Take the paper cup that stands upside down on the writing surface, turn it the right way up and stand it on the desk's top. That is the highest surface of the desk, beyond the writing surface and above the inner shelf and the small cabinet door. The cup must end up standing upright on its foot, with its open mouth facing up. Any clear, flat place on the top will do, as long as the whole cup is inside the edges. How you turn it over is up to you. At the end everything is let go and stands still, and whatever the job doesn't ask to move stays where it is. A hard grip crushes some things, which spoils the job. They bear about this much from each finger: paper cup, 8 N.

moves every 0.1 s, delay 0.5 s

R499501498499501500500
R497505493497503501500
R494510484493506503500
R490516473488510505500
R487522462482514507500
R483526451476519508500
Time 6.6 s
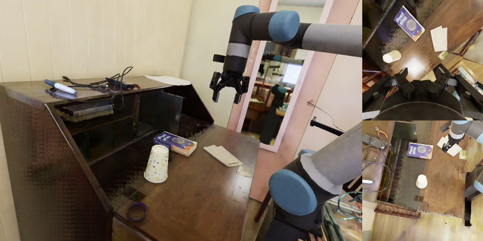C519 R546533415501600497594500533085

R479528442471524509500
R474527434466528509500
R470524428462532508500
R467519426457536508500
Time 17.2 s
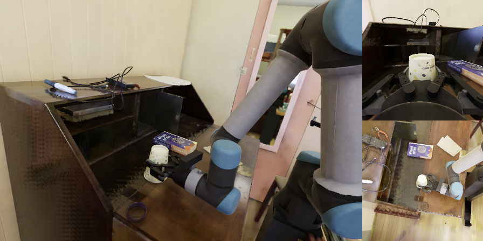C519 R489588398422505563563500578071

R501484500
R500486500
R500489500
R499493500
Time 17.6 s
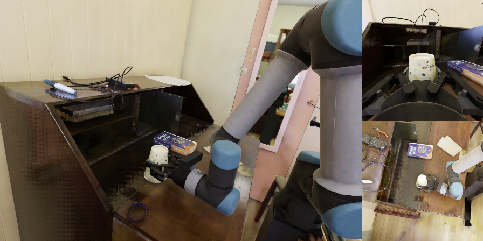C519 R489588398422505563563500578071

R499496500
R499497500
R499498500
hold
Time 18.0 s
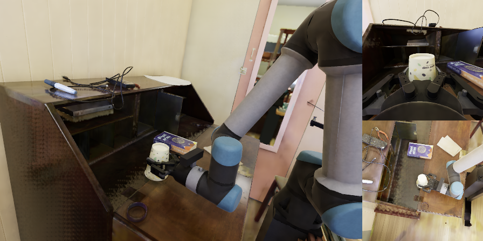C519 R489586397423505563563500578071

hold
hold
hold
hold
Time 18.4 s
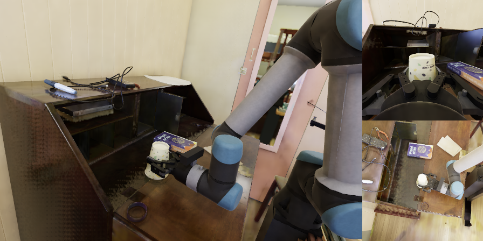C519 R489585397423506563563500578071

R499499501
R497496505503500498500
R494491511506500495500
R490484520510500492500
R487477528514500489500
R485470537518500486500
R483462545522500483500
R484456553525500481500
R485449559528500479500
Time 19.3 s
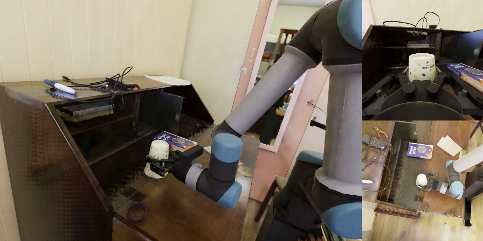C519 R488583398422505563563497578071

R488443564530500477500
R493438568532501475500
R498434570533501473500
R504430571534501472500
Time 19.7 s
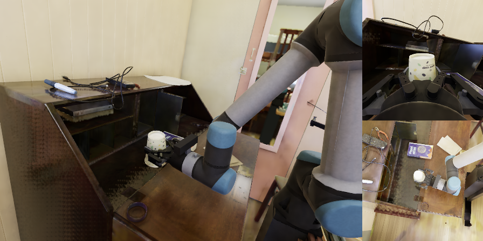C519 R485577406423505563561480576071

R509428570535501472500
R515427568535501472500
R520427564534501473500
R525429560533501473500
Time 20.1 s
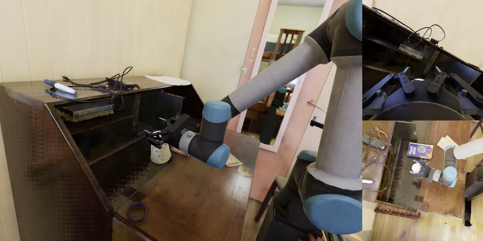C519 R481564421423503564555451568071

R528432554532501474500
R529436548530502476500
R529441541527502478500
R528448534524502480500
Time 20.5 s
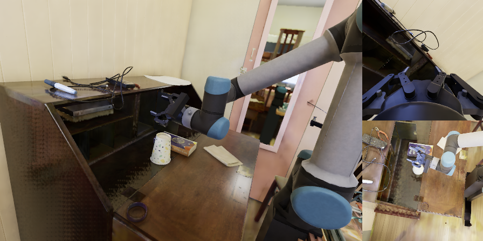C519 R482546437424502565540423549071

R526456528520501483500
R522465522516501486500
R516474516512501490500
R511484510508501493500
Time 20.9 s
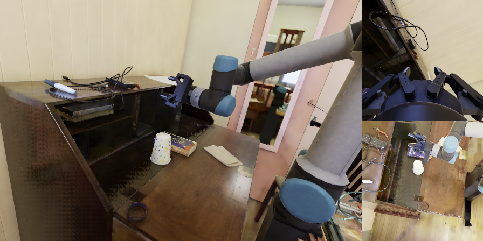C519 R488530450425501566522406525071

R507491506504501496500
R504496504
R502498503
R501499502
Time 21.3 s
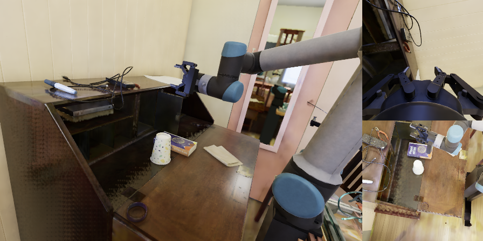C519 R495518458426500567506400506071

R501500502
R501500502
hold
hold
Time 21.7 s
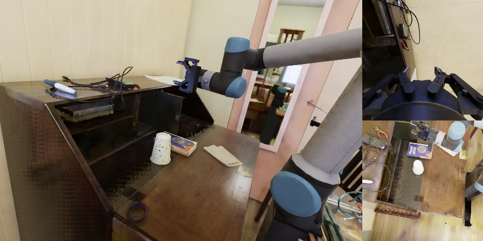C519 R496515459426500568503400503071

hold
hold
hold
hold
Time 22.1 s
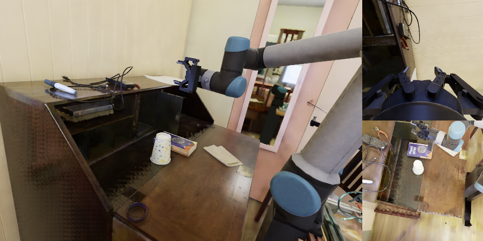C519 R496515459426500568503400503071

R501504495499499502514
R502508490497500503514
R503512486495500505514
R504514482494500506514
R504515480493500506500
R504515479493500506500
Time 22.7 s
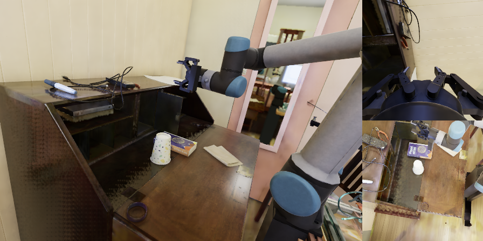C519 R496515459427500568503400503071

R503513483494500505500
R503513483494500505500
R504514483494500505500
R504515481493500506500
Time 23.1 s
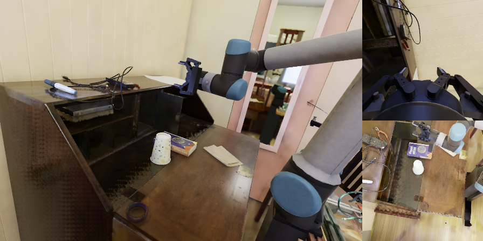C519 R497517457427500568506400506085

R504516480492500506500
R504516480492500507500
R504516480492500507500
R504516480492500507500
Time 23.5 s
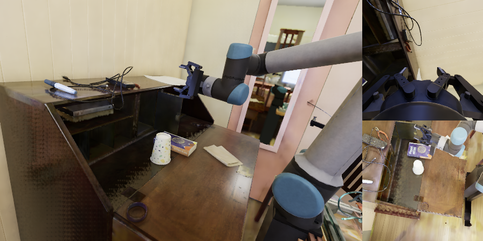C519 R498521453427500568511401511085

R505517480492500507500
R505517480492500507500
R505517480492500507500
R505517480492500507500
